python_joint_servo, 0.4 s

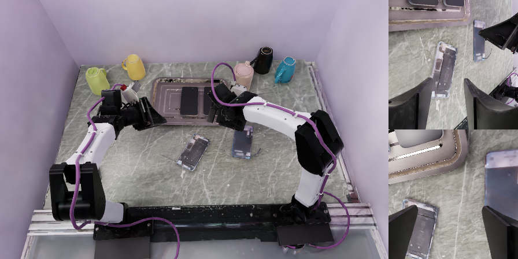R joints 38 104 78 -40 21 55, 344 -78 94, 52 -5 -85, -32 -94 -14, 84. L joints -3 82 53 -17 42 -22, 330 163 162, 49 -70 -52, -21 -67 71, 41. Camera -187 61 965, 51 -2 -86, -7 -100 -2
right.servo_j([0.668, 1.821, 1.355, -0.695, 0.366, 0.952])
right.gripper.move(0.084)
left.servo_j([-0.053, 1.428, 0.923, -0.300, 0.728, -0.381])
left.gripper.move(0.041)

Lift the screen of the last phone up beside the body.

right.servo_j([0.535, 1.722, 1.235, -0.498, 0.311, 0.726])
right.gripper.move(0.085)
left.servo_j([-0.054, 1.412, 0.919, -0.292, 0.724, -0.384])
left.gripper.move(0.040)
